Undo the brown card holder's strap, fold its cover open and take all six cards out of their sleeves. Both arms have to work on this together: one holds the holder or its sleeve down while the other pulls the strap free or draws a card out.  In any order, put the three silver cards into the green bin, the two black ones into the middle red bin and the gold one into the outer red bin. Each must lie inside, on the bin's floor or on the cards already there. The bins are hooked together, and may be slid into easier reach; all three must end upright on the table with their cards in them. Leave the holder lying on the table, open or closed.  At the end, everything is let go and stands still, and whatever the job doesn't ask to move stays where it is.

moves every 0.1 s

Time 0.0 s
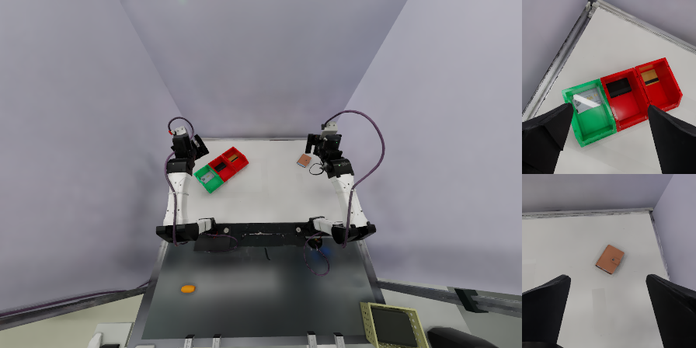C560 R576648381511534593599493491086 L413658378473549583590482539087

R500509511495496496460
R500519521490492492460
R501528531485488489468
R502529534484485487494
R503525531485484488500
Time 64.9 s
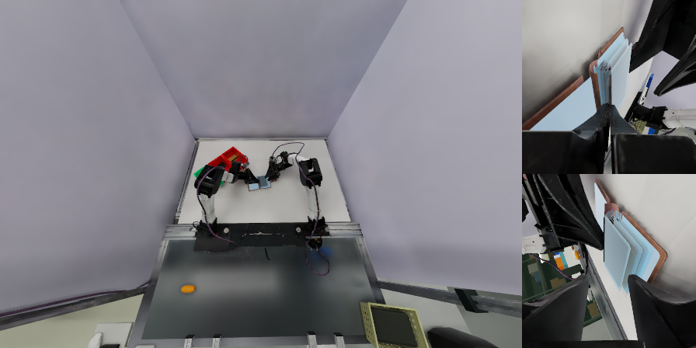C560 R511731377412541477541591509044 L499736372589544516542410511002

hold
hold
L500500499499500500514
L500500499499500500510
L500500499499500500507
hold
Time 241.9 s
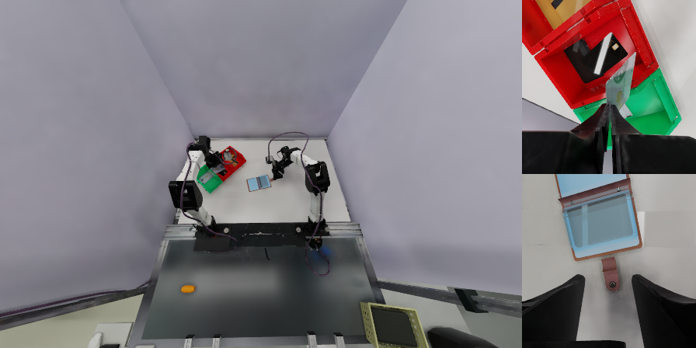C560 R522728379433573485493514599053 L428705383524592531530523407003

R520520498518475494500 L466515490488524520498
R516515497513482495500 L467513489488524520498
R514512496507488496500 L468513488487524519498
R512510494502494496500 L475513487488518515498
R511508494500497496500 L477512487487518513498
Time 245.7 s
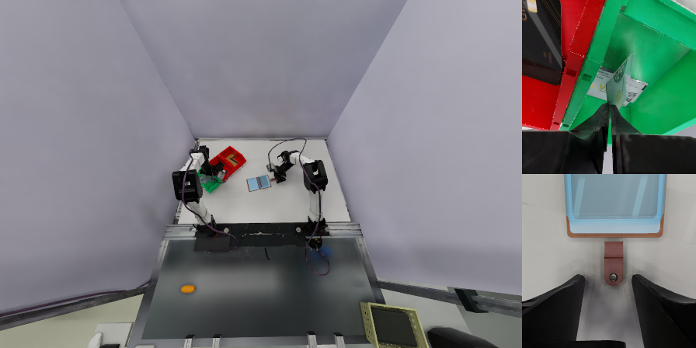C560 R527739377441578478475508596053 L409727378501600505472505404009

R495503506 L501505501501500500513
R495503505 L501505500
R496504504 L501504499
R497504501 L501503499
R498503500
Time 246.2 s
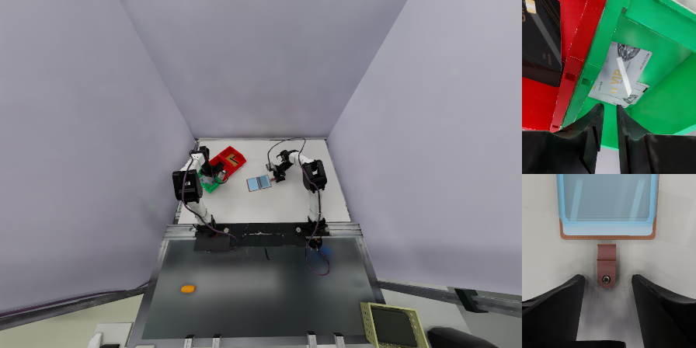C560 R526739379440577479474506596053 L409728379501600506472506404016

R499503499 L501491499
R500503499 L501481499
R500503499 L500466498
R500502499 L500452499
R500502499 L500443499
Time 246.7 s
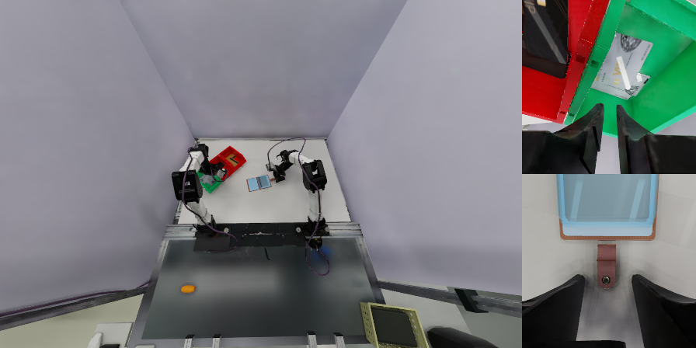C560 R526739379440577479474506596053 L409722380501600506472506404016

R500502499 L507455496503493497494
R500502499 L514468494505486494494
R500502499 L520480493507480491491
R500502499 L526484497509477489493
R500502499 L529487499510476486494
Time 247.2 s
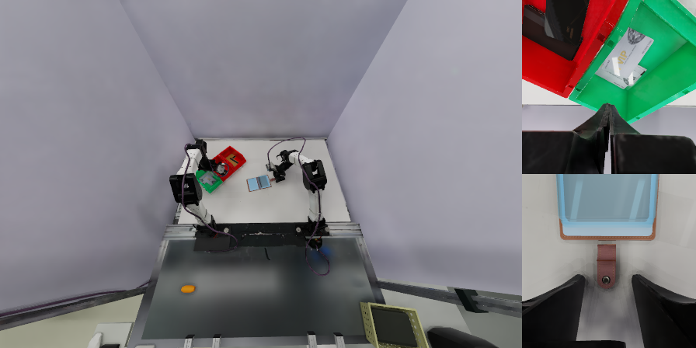C560 R526739379440577479474506596053 L411714379504599511488512401001

R500502499 L532488503511475485500
R500502499 L533488505511475484500
R500502499 L533488506511474483500
R500502499 L535488506510475482500
R500502499 L536488505510475481500
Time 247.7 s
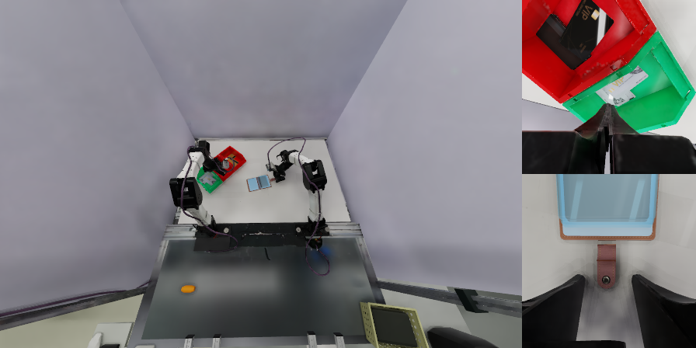C560 R526739379440577479474506596053 L420714379513597521518519404000

R500502499 L537487505509475480500
R500502499 L538487505509476479500
R500502499 L538488506508476478500
R500502499 L539489505506477477500
R500502499 L540492505504477476500
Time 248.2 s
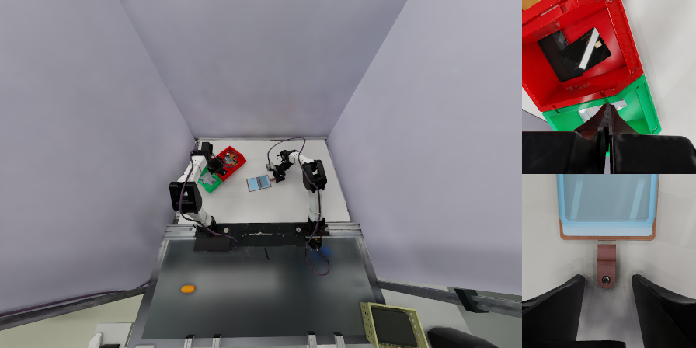C560 R526739379440577479474506596053 L430714378524592531548516414000

R500502499 L542494505502478476500
R500502499 L542496504501479476500
R500502499 L543496504500479476500
R500502499 L542496503498480476500
R500502499 L542495503497480475500
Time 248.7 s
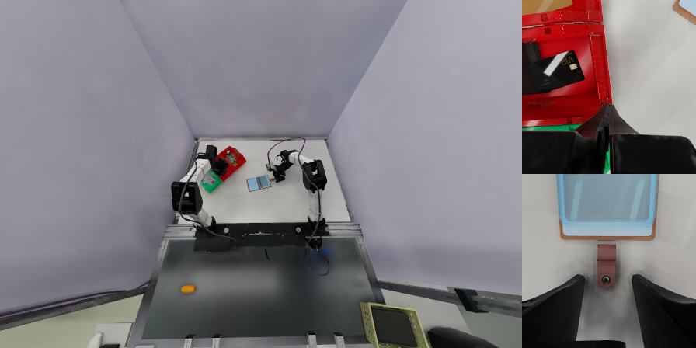C560 R526739379440577479474506596053 L442719377535588533570499429000

R500502499 L543496503496481475500
R500502499 L543498502495481475500
R500502499 L543499502493482476500
R500502499 L543499502491482477500
R500502499 L542500502490483477500
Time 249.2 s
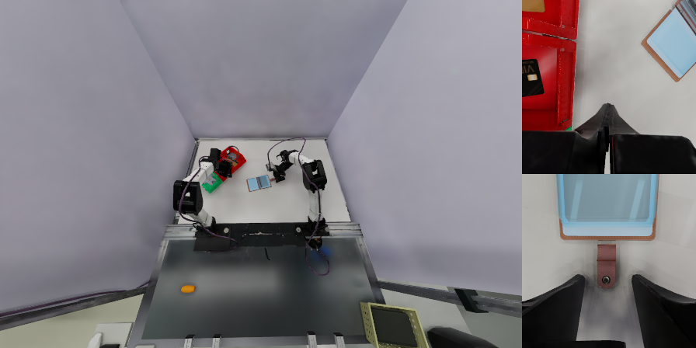C560 R526739379440577479474506596053 L453722375546582533582475448000

R500502499 L542504500488483477500
R500502499 L540507497486484477500
R500502499 L540506497485484478500
R500502499 L539504498485485479500
R500502499 L539503498485486479500
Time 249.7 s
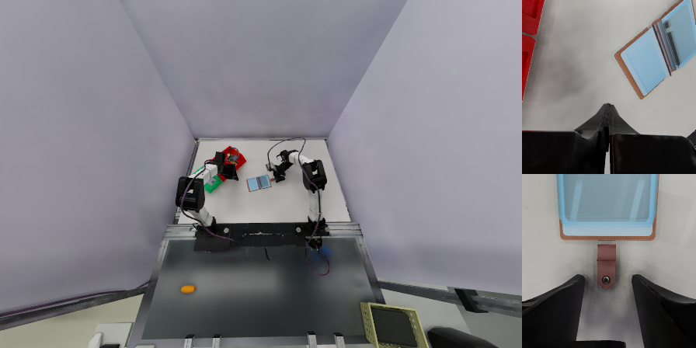C560 R526739379440577479474506596053 L464728372556578528583451473000

R500502499 L539504497484486480500
R500502499 L537504496483486480500
R500502499 L530500498488490484500
R500502499 L527498499489491485500
R500502499 L525497500490492487500
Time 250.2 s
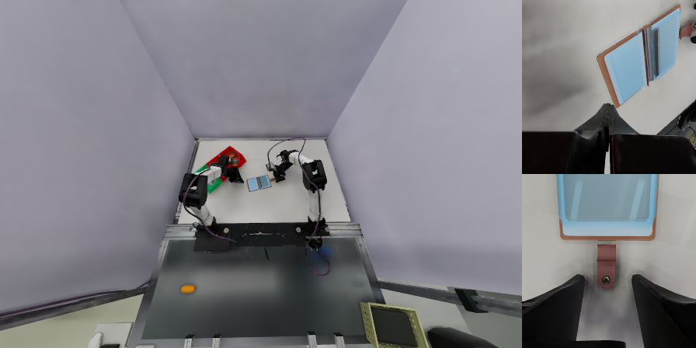C560 R526739379440577479474506596053 L472732370563574523577436497000

R500502499 L525498499490493487500
R500502499 L521497498492496489500
R500502499 L519496498493496490500
R500502499 L518495499495497491500
R500502499 L518496498495497491500
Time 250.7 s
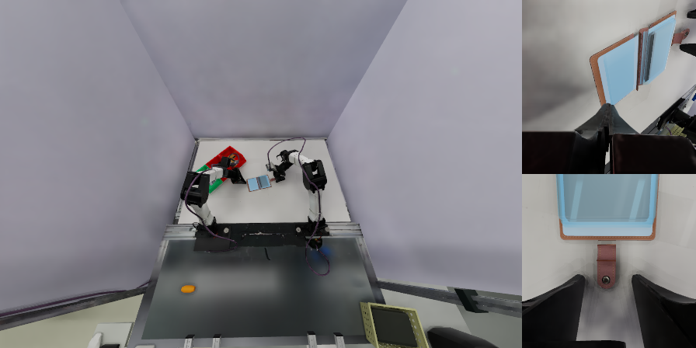C560 R526739379440577479474506596053 L476734369566572520572431510000

R500502499 L519498497494497491500
R500502499 L518498497493497491500
R500502499 L517497498494498491500
R500502499 L515495500497499492500
R500502499 L513493500499500493500
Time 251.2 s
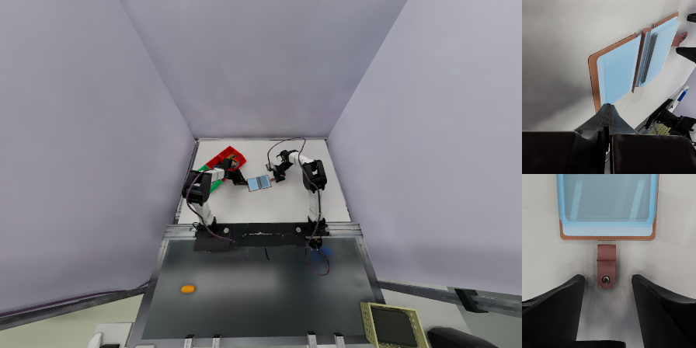C560 R526739379440577479474506596053 L478736368569571518568429519000

R500502499 L511492500500501494500
R500502499 L511492500501502495500
R500502499 L510492500501502495500
R500502499 L510493500501502495500
R500502499 L508493500501502496500
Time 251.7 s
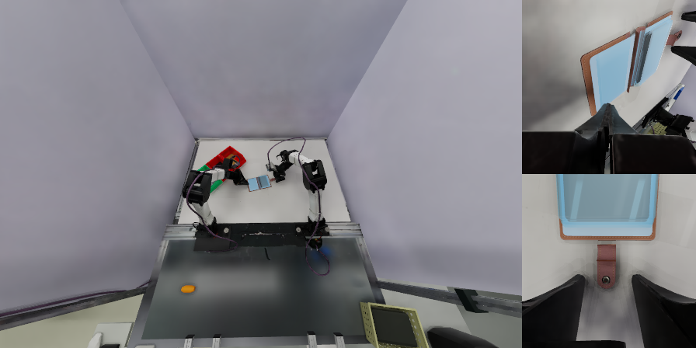C560 R526739379440577479474506596053 L480735367571568518566427519000

R500502499 L505495501501501497500
R500502499 L502497501
R500502499 L501498501
R500502499
R500502499
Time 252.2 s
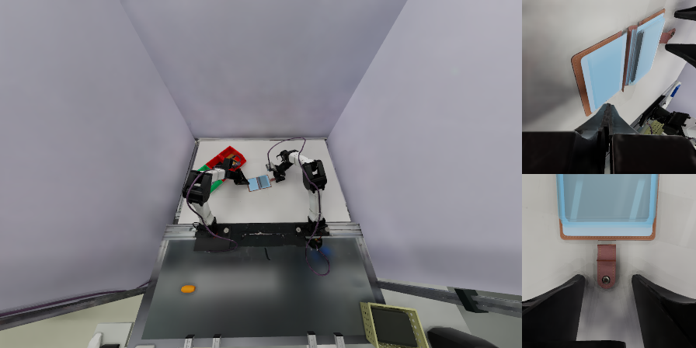C560 R526739379440577479474506596053 L481734368572567517564425518000

R500502499
R500502499499500500462 L499507500
R500502499499500500462 L499513499500501501500
R501502498499500500473 L499518499
R502501496498501499495 L499516498
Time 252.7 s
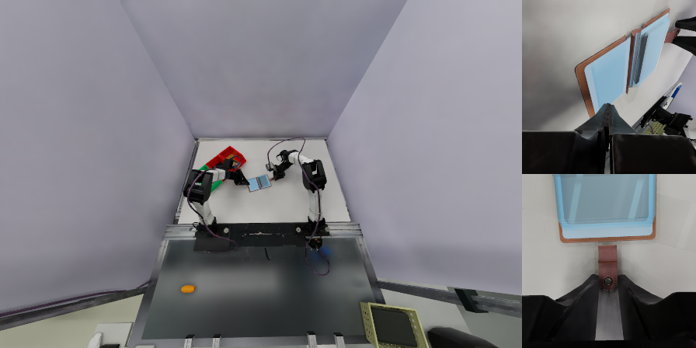C560 R525739380440577480474505596020 L481737368572567517564426518000

R502501496498501499495 L498514498
R502501496498501499495 L499511500
R502501496498501499505 L499511500
R502501496 L497512499
R502501496 L496512498
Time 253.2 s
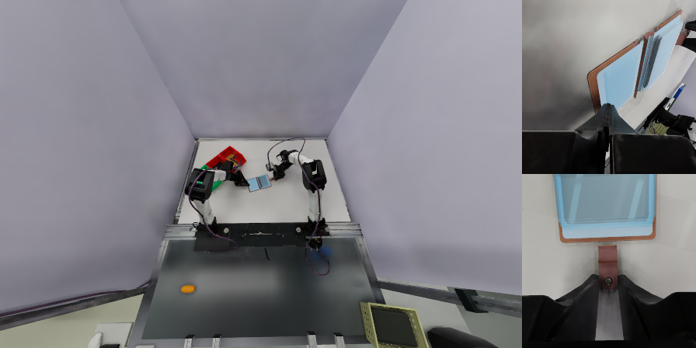C560 R525739380440577480474505596020 L481740367572567517564426519000

R502501496 L495512499
R502501496 L496509499
R502501496 L497507499
R502501496 L497506499
R502501496 L497506499
R502501497 L497506499
R502501497 L497506499
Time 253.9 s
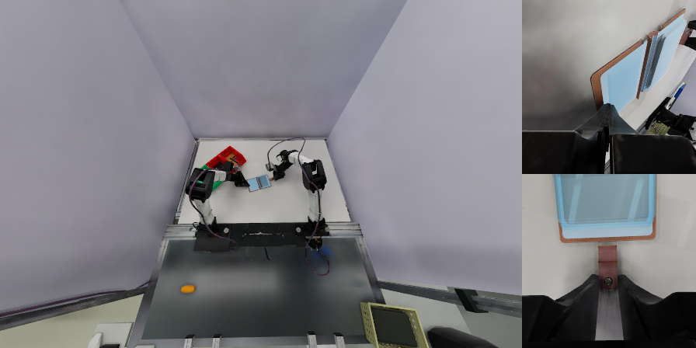C560 R525739380440577480474505596020 L481741367573566517564425518000

R502501497 L497506499
R502501497 L497506499
R502501497 L497506499
R502501497 L497506499
R502501497 L497506499
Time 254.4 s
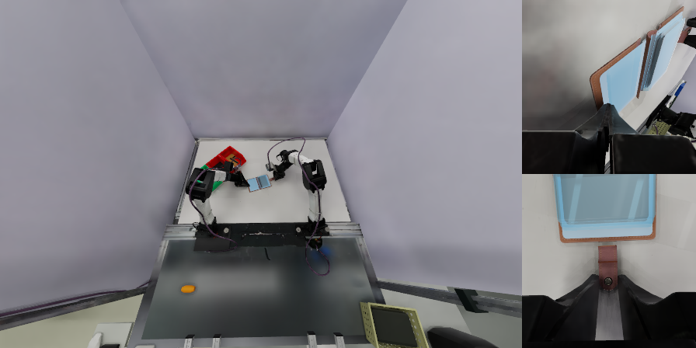C560 R525739380440577480474505596020 L481741367574565516563424516000

R502501497 L497506499
R499488496503500493508 L497506499
R495476494507500488500 L497506499
R489464493509500482500 L497506499
R484453492510500481500 L497506499499499503500
R475444493510500484500 L497506499499499503500
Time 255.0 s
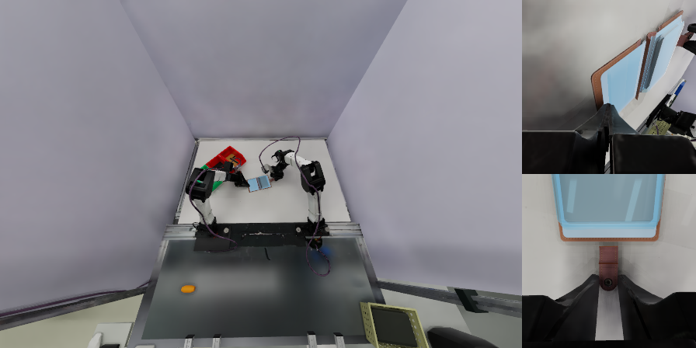C560 R525737377458589483476507597020 L481741367574565516563424516000

R467437496510499488500 L497506500499499503500
R458437494508499492500 L497506500499498503500
R451440492508498496500 L497506500499498503500
R447450491506498500500 L497506499499499503500
R451464492504498501500 L497506500498498503500
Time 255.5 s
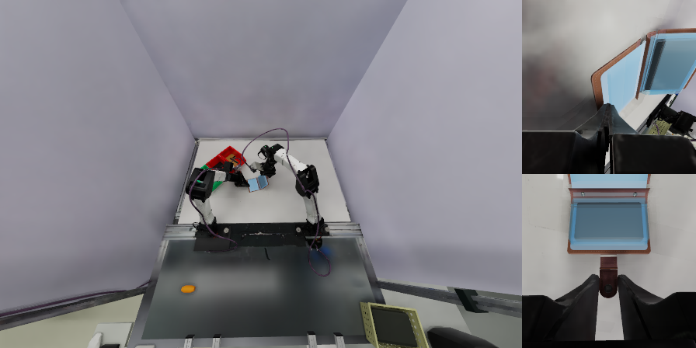C560 R512719374473596490475503597020 L481741367575564516563424515000

R468478496 L496506500498498503500
R472483497501500503500 L497505500498498503500
R472484497501500505500 L497505499498498503500
R468483496501499506500 L497505499498499503500
R471485497502498506500 L497505499498498503500
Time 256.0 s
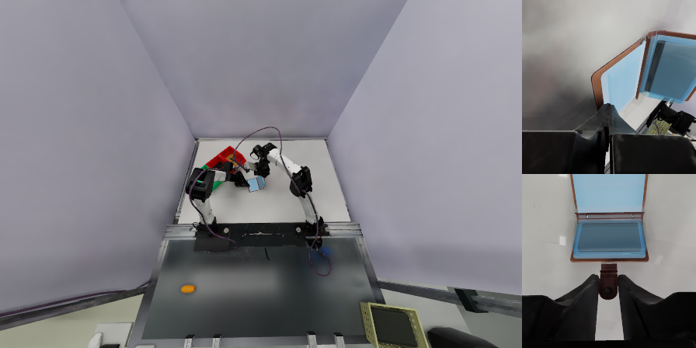C560 R504716372476597490477504597021 L481741367575564516563424515000

R472486497502498508500 L497505499498498503500
R475487498501498509500 L497505499498498503500
R475488498501498509500 L497505499498498503500
R474488498501498510500 L497505499498498503500
R474488498500498510500 L497505499498499503500
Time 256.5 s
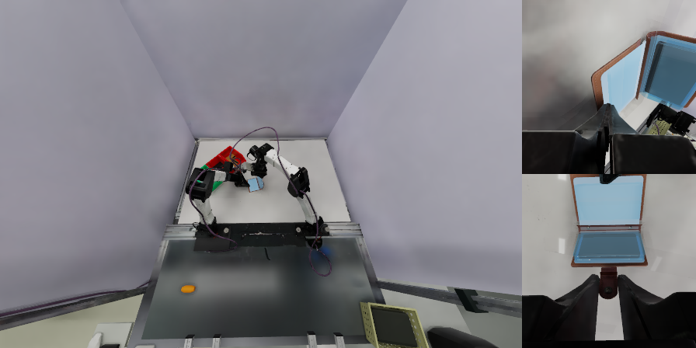C560 R500716371475596491477503597020 L481741367575564516563424515000

R474488498500498511500 L497505499498498503500
R473488498500497511500 L496505500498498503500
R474488498500497512500 L497505499498498503500
R476488498500497511500 L497505500498498503500
R478488499500497511500 L497505499498499503500
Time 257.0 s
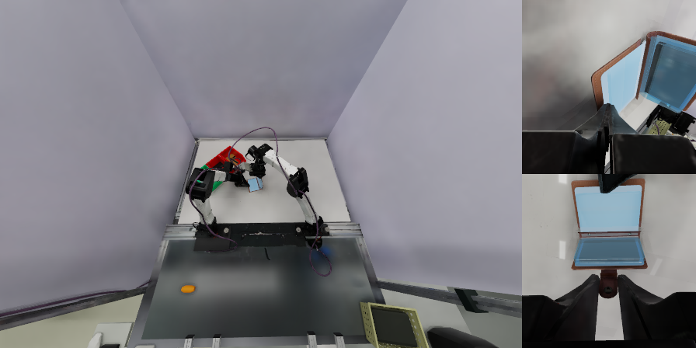C560 R497716370474596491478503597020 L481741367575564516563424515000

R479488499500497510500 L497505500498498503500
R480488499500497510500 L497505499498498503500
R481488500501497510500 L497505499498499503500
R484488500501497509500 L497505500498498503500
R486489501501497508500 L496505500498498503500
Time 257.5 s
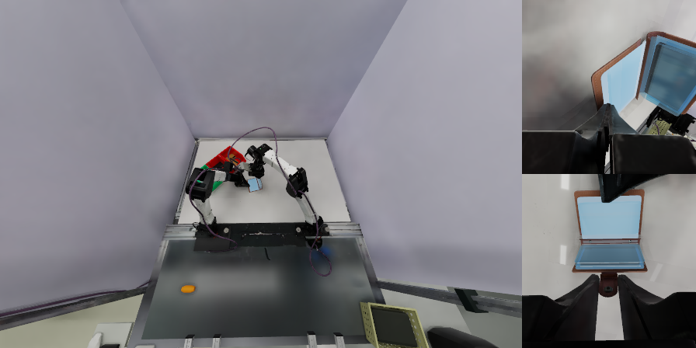C560 R495715370470595489477504597021 L481741367575564516563424515000

R489489501502498507500 L497505499498498503500
R492491502502498505500 L497505499498499503500
R497494502502499503500 L497505499498499503500
R500495503 L497505500499498503500
R501495503 L497505500499498503500
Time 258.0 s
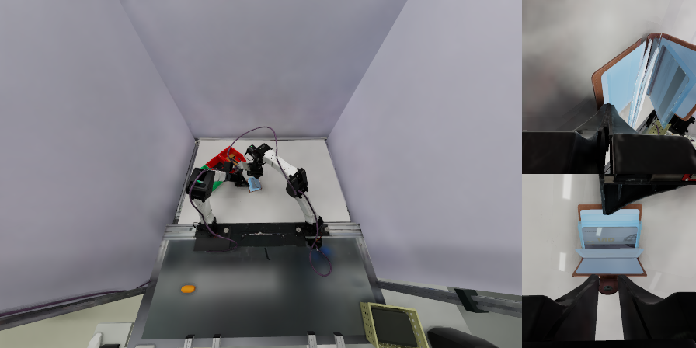C560 R492714369466593488475504597020 L481741367575564516563424515000

R503496503 L497505500498499503500
R503496503 L496505500499498503500
R503496503 L497505500499498503500
R503496503 L497505499499499503500
R503496503 L497505500499499503500
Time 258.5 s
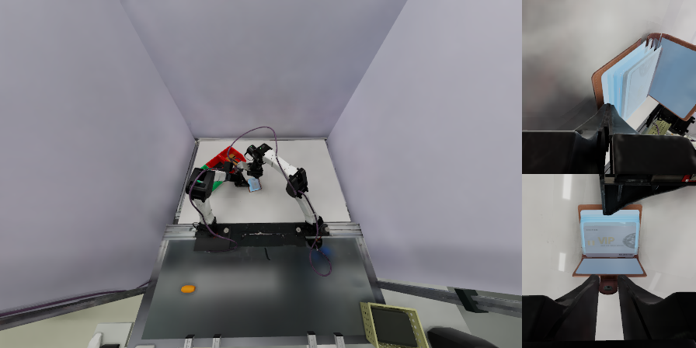C560 R492714369466593488475504597020 L481741367575564516563424515000

R503496503 L496505500499498503500
R503497503 L497505500499498503500
R503497503 L497505499499499503500
R503497502 L497505499498499503500
R503498502 L497505500499498503500
R503499502 L497505500499498503500
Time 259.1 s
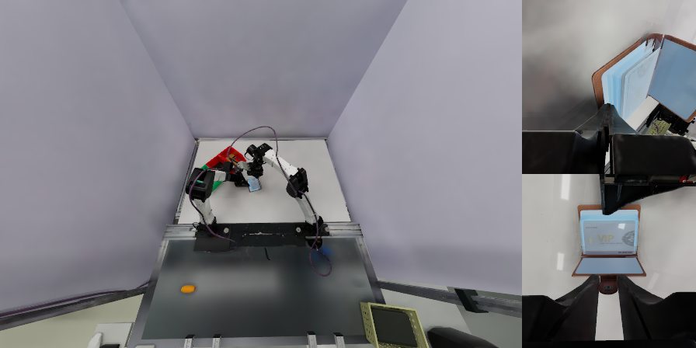C560 R492713369465593488474502597020 L481741367575564516563423515000

R503501502 L497505500498499503500
R502502502 L496505500499498503500
R502503501 L497505500499498503500
R502503501 L497505499499499503500
R502503501 L497505499498499503500
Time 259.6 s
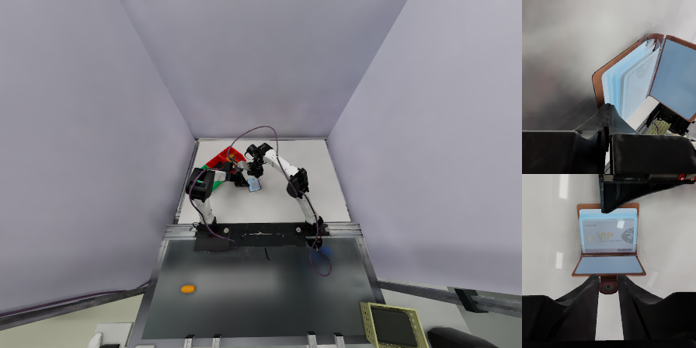C560 R492712369465593489474502597020 L481741367575564516563423515000

R501503501 L496505500499498503500
R501503501 L497505500499498503500
R514506504499500501500 L497505500499499503500
R528510508499500502500 L497505500499499503500
R528509507 L496505500499498503500
R533512509497500505500 L497505500498498503500
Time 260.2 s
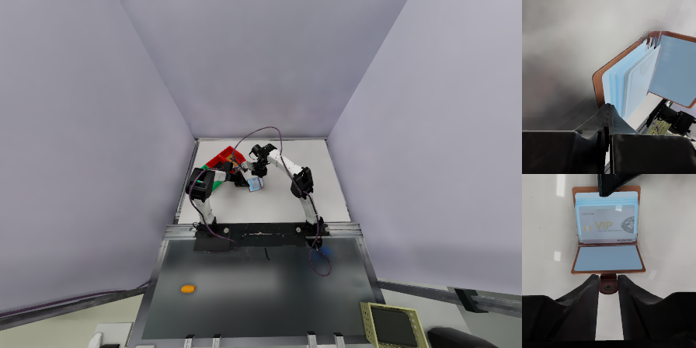C560 R499715371465593491475500597020 L481741367575564516563424515000

R531515508497499508500 L497505500498498503500
R523514505496498508500 L497505500498499503500
R520517506496498509500 L496505500499498503500
R516519505496498510500 L497504500499498503500
R511517501497498508500 L497505499499499503500
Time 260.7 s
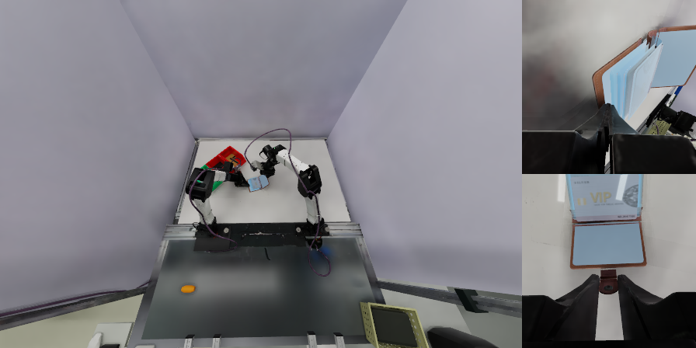C560 R511721375460591490477501597020 L481741367575564516563424515000

R509518502497497509500 L497505499498499503500
R505517501497497509500 L496505500498498503500
R504516499496497509500 L497505500499498503500
R502516499496497509500 L497505500499499503500
R499514498496497509500 L497505500498499503500
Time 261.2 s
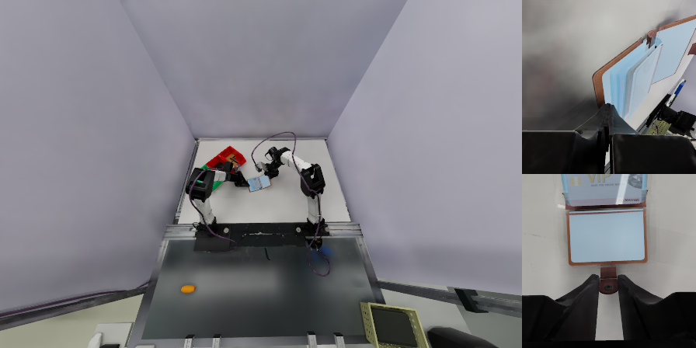C560 R516727376456589489476500597020 L481741367575564516563424515000

R498514497496498509500 L496505500498498503500
R497512497496498509500 L497505500499498503500
R495508496496498508500 L497505499499499503500
R493507496496498508500 L497505499498499503500
R492508496496498508500 L496505500498498503500
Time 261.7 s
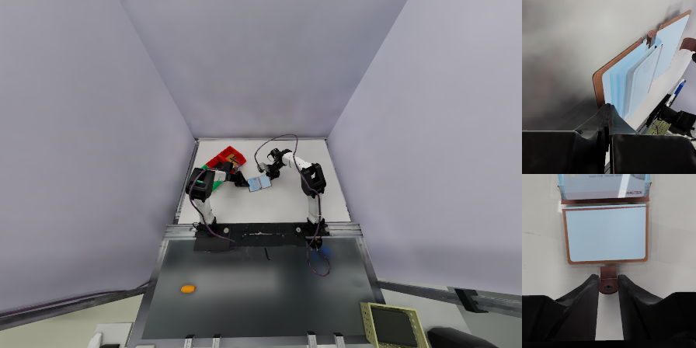C560 R518730376453587488476500597020 L481741367575564516563424515000

R492510495496498508500 L496505500499498503500
R491510495496498508500 L497505500499498503500
R491507495496498508500 L497505499498499503500
R490505495496497507500 L497505499498499503500
R490503495496497507500 L497505500499498503500
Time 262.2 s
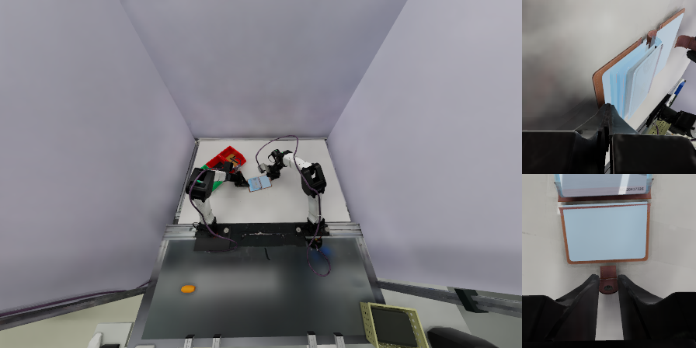C560 R518733376451587488476500597020 L481741367575564516563424515000

R490503495496497507500 L497504500499498503500
R490503495496497507500 L497505500498498503500
R490503495496497507500 L496505500499498503500
R490503494496498506500 L496504500499498503500
R491503495496498506500 L497504500499498503500
R492504495496499504500 L497505500498498503500
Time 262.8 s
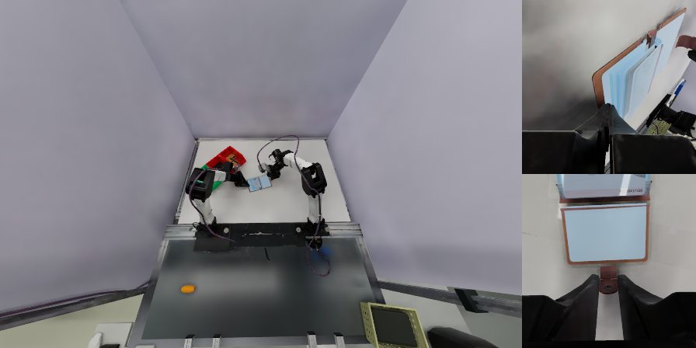C560 R518732377449585487476500597020 L481741367575564516563424515000

R492504495497499504500 L497504500499499503500
R493504496497499503500 L496505500498498503500
R493503496497499502500 L496504500499498503500
R494502496497499502500 L497505500499498503500
R495500496 L497505499498499503500
